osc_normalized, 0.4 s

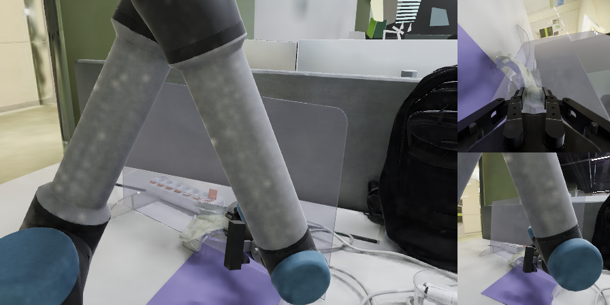R 484 -50 105, 60 78 -16, 26 0 96, 29. Camera -283 -409 555, 86 41 -31, 43 -90 0

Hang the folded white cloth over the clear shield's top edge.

[0.004, -0.002, 0.055, 0.000, 0.000, 0.000, 1.00]
